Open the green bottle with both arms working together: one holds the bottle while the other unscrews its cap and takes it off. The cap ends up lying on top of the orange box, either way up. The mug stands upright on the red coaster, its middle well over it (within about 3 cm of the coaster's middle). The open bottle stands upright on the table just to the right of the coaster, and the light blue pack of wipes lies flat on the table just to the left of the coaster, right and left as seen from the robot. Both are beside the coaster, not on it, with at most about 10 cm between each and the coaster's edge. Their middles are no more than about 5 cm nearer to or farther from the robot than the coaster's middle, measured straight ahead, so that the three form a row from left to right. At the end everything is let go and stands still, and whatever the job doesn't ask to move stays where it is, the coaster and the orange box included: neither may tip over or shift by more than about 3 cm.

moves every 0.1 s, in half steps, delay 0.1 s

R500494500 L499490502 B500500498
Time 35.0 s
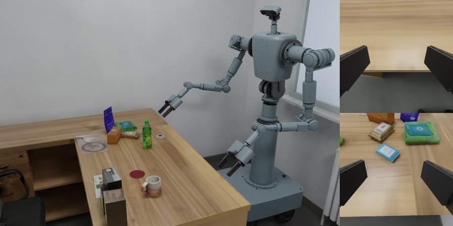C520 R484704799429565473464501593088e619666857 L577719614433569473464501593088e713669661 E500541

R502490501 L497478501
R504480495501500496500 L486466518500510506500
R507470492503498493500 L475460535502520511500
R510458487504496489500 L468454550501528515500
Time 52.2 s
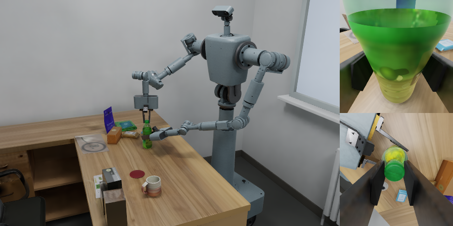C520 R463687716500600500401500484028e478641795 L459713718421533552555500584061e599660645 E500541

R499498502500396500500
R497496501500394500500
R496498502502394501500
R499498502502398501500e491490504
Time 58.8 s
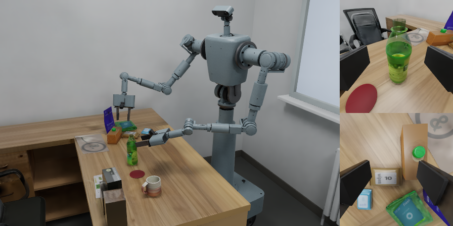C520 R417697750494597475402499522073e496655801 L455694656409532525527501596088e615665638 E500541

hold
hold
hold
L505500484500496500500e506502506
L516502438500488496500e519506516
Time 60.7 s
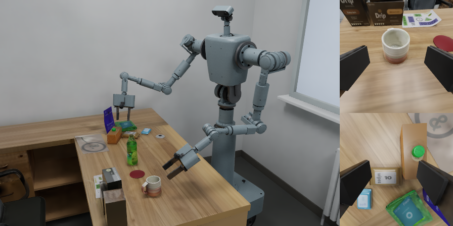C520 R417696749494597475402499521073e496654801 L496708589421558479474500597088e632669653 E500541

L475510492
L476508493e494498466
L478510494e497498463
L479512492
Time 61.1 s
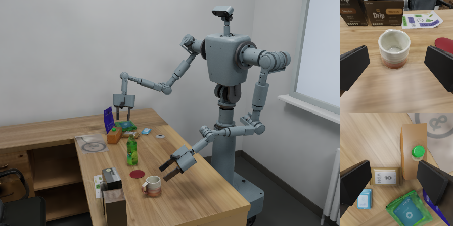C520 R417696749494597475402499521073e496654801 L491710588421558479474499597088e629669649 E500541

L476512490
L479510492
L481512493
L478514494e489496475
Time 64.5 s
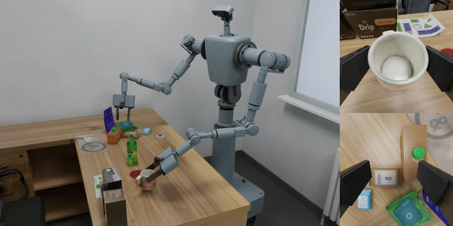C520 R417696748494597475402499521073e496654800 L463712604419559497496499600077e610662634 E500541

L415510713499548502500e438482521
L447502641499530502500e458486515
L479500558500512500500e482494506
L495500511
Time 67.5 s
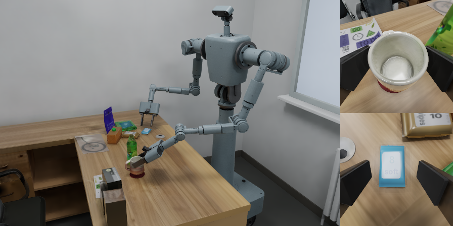C520 R456723783485584449404500528073e554666835 L452716630420558513516500599078e602659635 E500541

R497516489 L500508500
R497522486 L500508500
R497516489 L500506500
R499516490 L500506500
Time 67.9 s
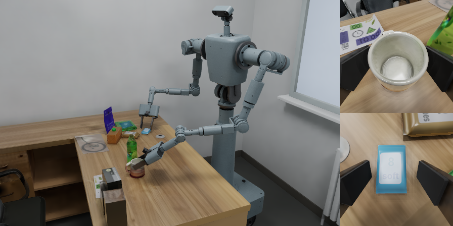C520 R455727780485584448404500528073e553667833 L453718629420558513516500599078e602659632 E500541

R497520486 L500508500e501498482
R499516490 L500506500e502498480
R499508495
R499506497 L500502500
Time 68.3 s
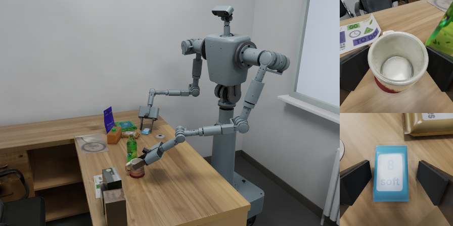C520 R455730779485584448404500528073e553667832 L452718631420558514516499599078e602659631 E500541

R499504497501502498495 L500502500500500500514
R498502499501502498495 L500502500500500500511
R498500499500500500491 L500502500500500500505
R500500500500500500491
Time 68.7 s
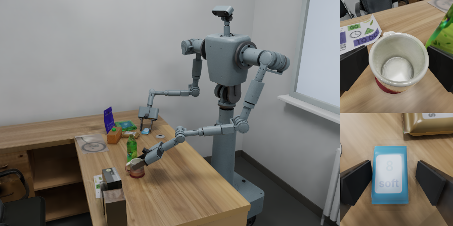C520 R454730778485585449404500529065e553667831 L452718630419558514516499599088e602659631 E500541

R500500500500500500491
R500500500500500500491
R502500501500500500491
R500500500500500500491
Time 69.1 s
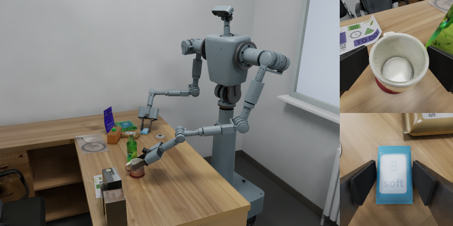C520 R454730778485585449404500529052e553667831 L452718630419558514516499599088e602659631 E500541

R500500500500500500491
R500500500500500500491
R500500500500500500491
R500500500500500500495
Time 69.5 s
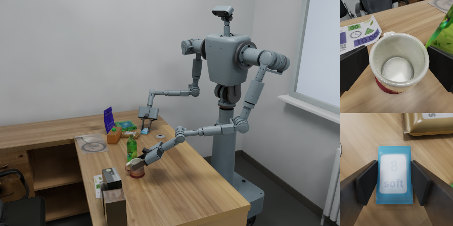C520 R454730778485585449404500529048e553667831 L452718630419558514516499599088e602659631 E500541

R500500500500500500495
R500490500500500500495 L505494499
R500478500500500500505 L510488499
R500458496 L518478497
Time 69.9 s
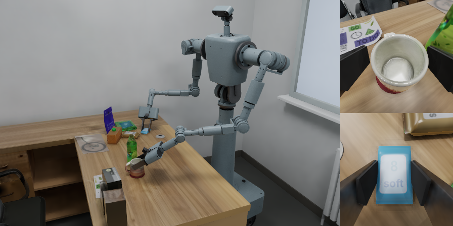C520 R455728778486585449404501528048e553667831 L453715630419557514517500599088e604660631 E500541

R502444492 L525470496
R508438467499506502500 L531462495
R514438445499514502500 L536458494e540512484
R521444429500516500500 L539456493e542510483
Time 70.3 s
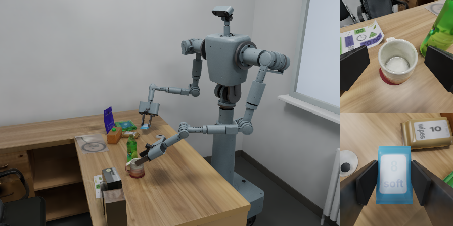C520 R457715771482585450406500535048e555667826 L460707628419557513516500599088e610662629 E500541

R523448423500516500500 L541456494
R521450422499514502500 L543454495
R523450423499514502500 L544454493
R519456432500512500500 L539462493
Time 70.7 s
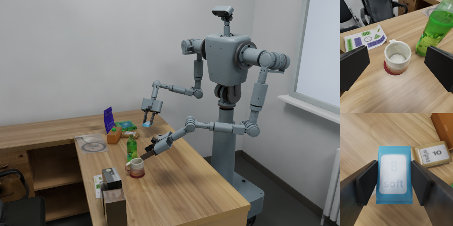C520 R461706757476585453411500545048e559668817 L467698628419557514517500599088e617663627 E500541

R515462444500510500500 L535470493
R507480469499506502500 L519484495
R503494490 L505496499
hold
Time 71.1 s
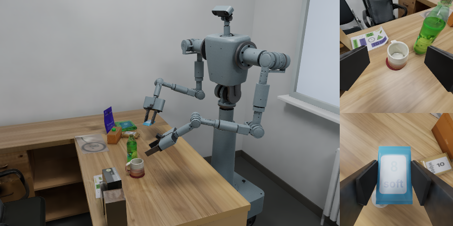C520 R463701749474585453412500548048e561667810 L472694627419557513516500599088e621664626 E500541

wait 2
B503505501
B505509503
B508514504
B509517504
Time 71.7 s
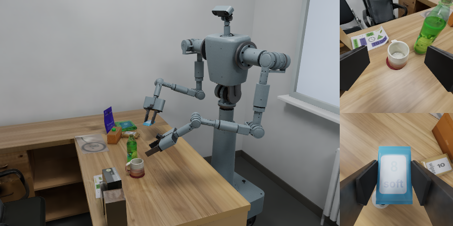C520 R463701746475585453412500548048e561667808 L472694624419557513516500599088e622664624 E500541

B510518505
B510518505
B510517506
B510517506
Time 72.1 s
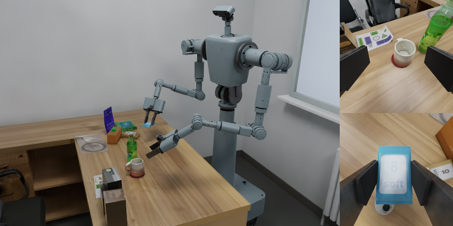C520 R464701741475585453412500547048e560667803 L473694619419557513515500599088e623664620 E500541

B510517506
B510517505
B510517505
B510517506
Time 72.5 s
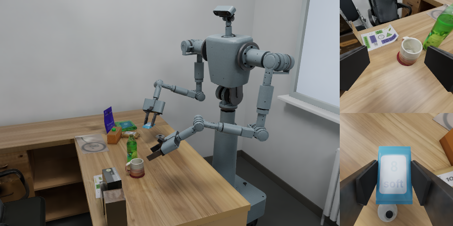C520 R464701734475585453411500546048e560667798 L475694612419557512514500599088e625664615 E500541

B510517506
B510517506
B510517506
B510517505
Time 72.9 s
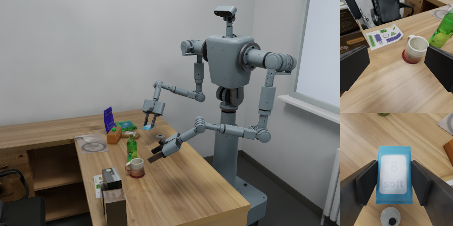C520 R464701728476585452411500545048e559667793 L476694607419557511513500599088e626664611 E500541

B510517505
B510517505
B510518505
B510518506
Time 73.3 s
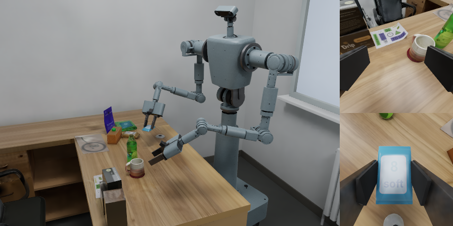C520 R464701722476585452410500544048e559667787 L478694600418557510512500599088e628664606 E500541

B510518506
B510517506
B510517506
B510517505
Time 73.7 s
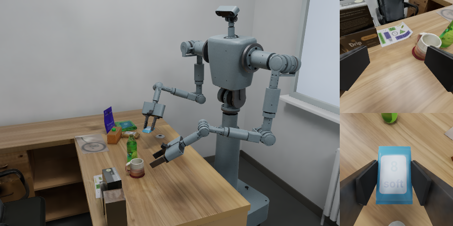C520 R465701715477585452410500543048e559667782 L480694594418557509511500599088e629664602 E500541

B510517505
B510517505
B510517506
B510517506
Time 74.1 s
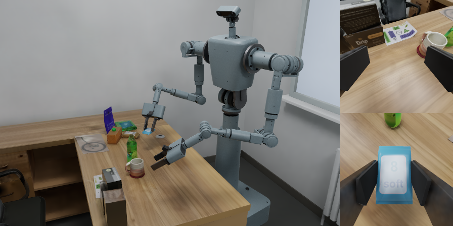C520 R465701709477585452409500542048e559667777 L482694588418557508510500600088e631664597 E500541

B510517506
B510517506
B510517505
B510517505
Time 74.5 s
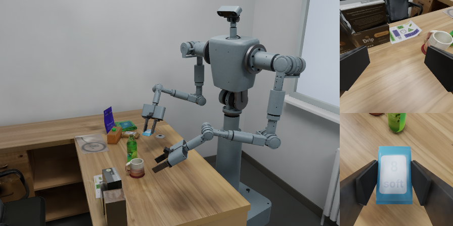C520 R466701703478585451409500541048e558667772 L483694582418557507509500600088e633664593 E500541

B510517505
B507513504
B505509503
B503504502
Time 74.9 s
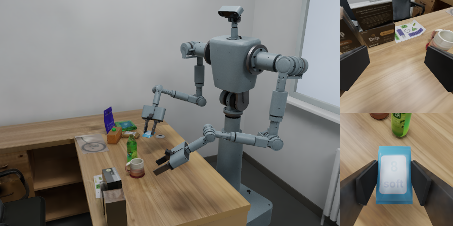C520 R466701698478585451409500540048e558667768 L485694577418557507508500600088e634664590 E500541

hold
hold
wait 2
R500500486498500499500e495500494
R502502450493500495500e484502484
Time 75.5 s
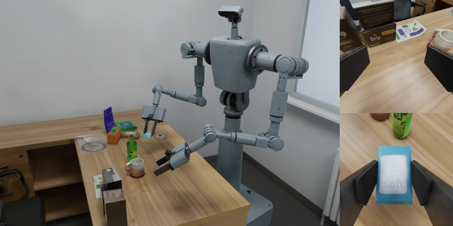C520 R466702697479584451409501541048e556667765 L485694577418557507508500600088e634664589 E500541

R508504403489498492500e471504472
R516502357485494490500e459504458
R524500323484494488500e448502446
R538500299485492487500e438498436
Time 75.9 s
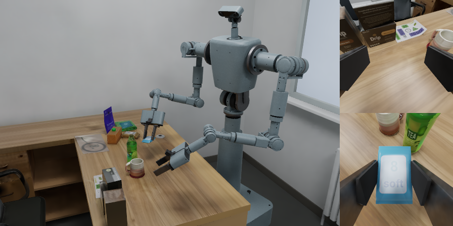C520 R469702671485581443409511539048e550667759 L485694577418557507508500600088e634664589 E500541

R554500290488490486500e430492430
R563504292494492488500e423486425
R568514305500492490500e417480423
R563524329503494495500e415472422
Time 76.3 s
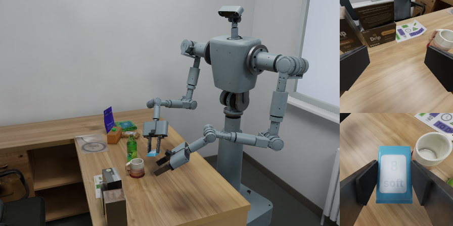C520 R481705627496579438409522534048e535665744 L485694577418557507508500600088e634664589 E500541

R546536356509498501500e418466426
R524548387513500507500e418458429
R495554415515504510500e422454434
R465554443514510515500e427452440
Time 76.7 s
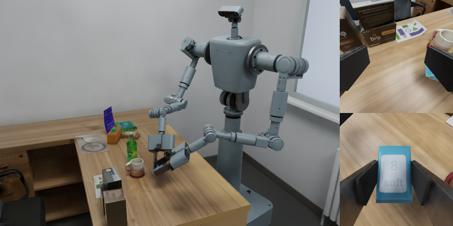C520 R487715602493583445409517537048e519657730 L485694577418557507508500600088e634664589 E500541

R438546463513512517500e436452449
R422536478510512517500e445454456
R419524489507512517500e456460466
R434514497505510513500e469470475
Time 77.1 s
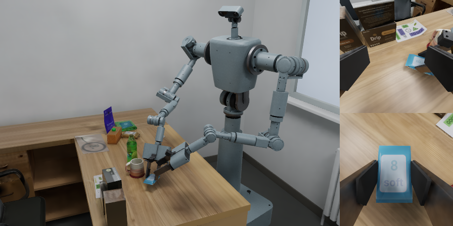C520 R473723597478585452412503547048e507649721 L485694577418557507508500600088e634664589 E500541

R457504499504506508500e482482484
R483502500e493492493
hold
hold
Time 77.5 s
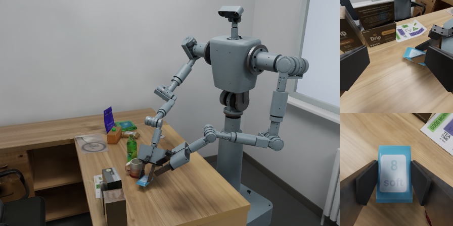C520 R467724597474585455413500549048e504645718 L485694577418557507508500600088e634664589 E500541

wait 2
R502512501
R502524501
R502522504
R502518504
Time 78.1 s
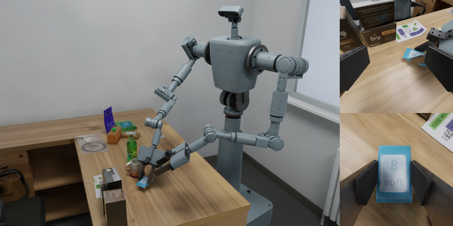C520 R467726597474585454413500550048e505645718 L485694577418557507508500600088e634664589 E500541

R502516501
R502512501
R502508501
R500504500500500500520
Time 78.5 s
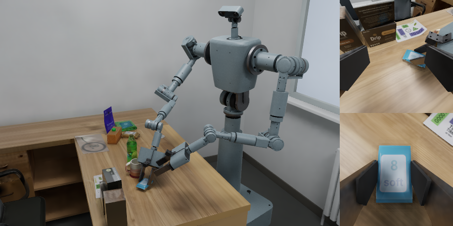C520 R467728597474585454413500550048e505645717 L485694577418557507508500600088e634664589 E500541

R500502500500500500520
R500500500500500500508
hold
hold
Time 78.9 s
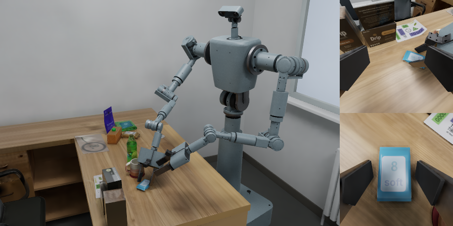C520 R468728597474585454413500549068e505646718 L485694577418557507508500600088e634664589 E500541

hold
R500490503
R504478505
R506454509499500502512
R508438516500500500512
R513424527
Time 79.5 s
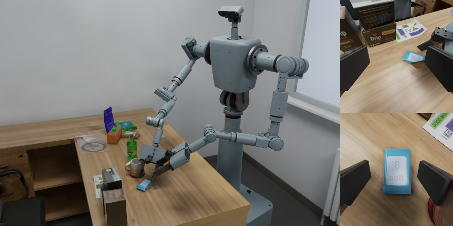C520 R470721599474585455413499548079e504647721 L485694577418557507508500600088e634664589 E500541

R517414534
R515424533e494518535
R513436527e501514526
R508466513
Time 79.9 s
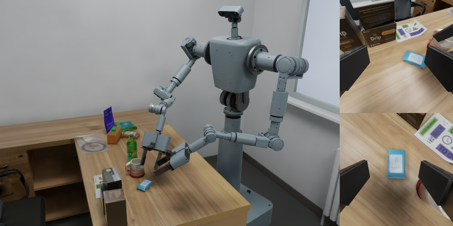C520 R474704605474585454413500549079e502650727 L485694577418557507508500600088e634664589 E500541

R500492503
hold
hold
hold
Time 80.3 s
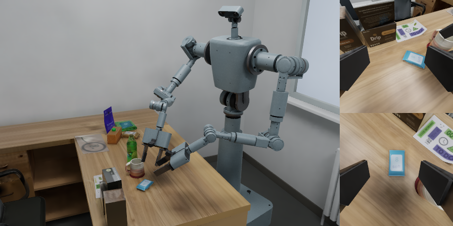C520 R474703606474585454413500548079e502650728 L485694577418557507508500600088e634664589 E500541

hold
hold
hold
hold
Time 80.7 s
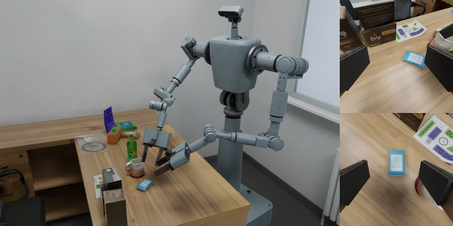C520 R474703606474585454413500548079e502650728 L485694577418557507508500600088e634664589 E500541

hold
hold
hold
hold
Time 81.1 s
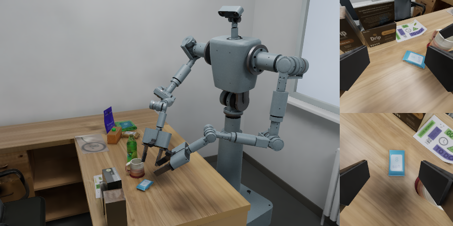C520 R474703606474585454413500549079e502650728 L485694577418557507508500600088e634664589 E500541

hold
hold
hold
hold
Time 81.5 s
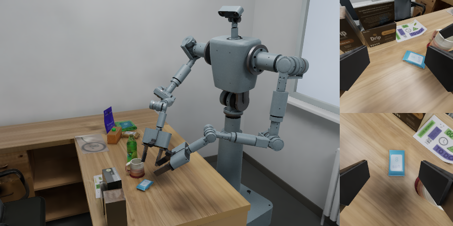C520 R474703606474585454413500549079e502650728 L485694577418557507508500600088e634664589 E500541

done
